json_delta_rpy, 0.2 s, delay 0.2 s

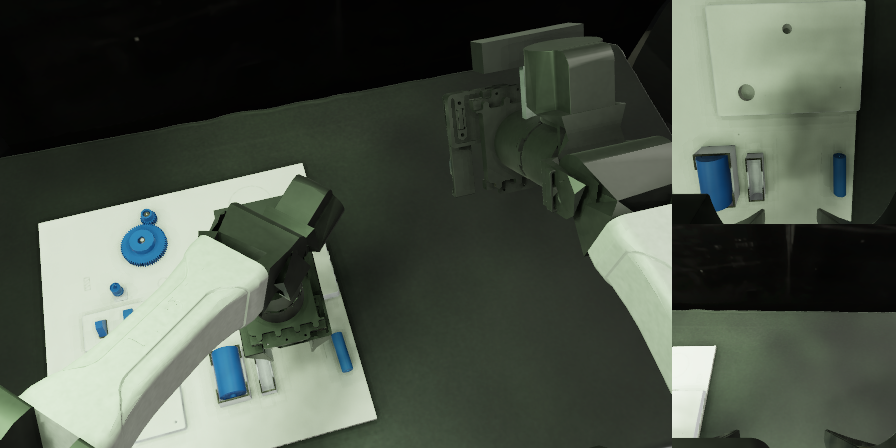R 340 -254 227, 75 0 -66, -1 -100 -1, 74. L 240 -3 79, 16 -2 -99, -2 -100 2, 45. Camera -2 -2 819, 46 -11 -88, -25 -97 -1

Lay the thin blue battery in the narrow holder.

{"left": {"position": {"x": -1.3, "y": -13.7, "z": -15.2}, "rotation": {"roll": 0.0, "pitch": -0.2, "yaw": 0.2}, "grip": 0.62}}
